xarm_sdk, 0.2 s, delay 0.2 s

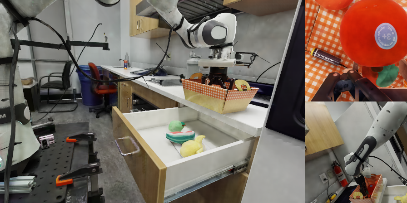R 755 51 227, 3 -1 -100, -50 87 -3, 67. Camera 220 -471 388, 37 89 -27, 93 -37 5
arm.set_servo_cartesian([754.7, 50.9, 227.4, -178.5, 1.2, -150.2])
arm.set_gripper_position(646)

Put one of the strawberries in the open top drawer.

arm.set_servo_cartesian([758.1, 51.1, 227.2, -178.7, 2.7, -150.2])
arm.set_gripper_position(222)
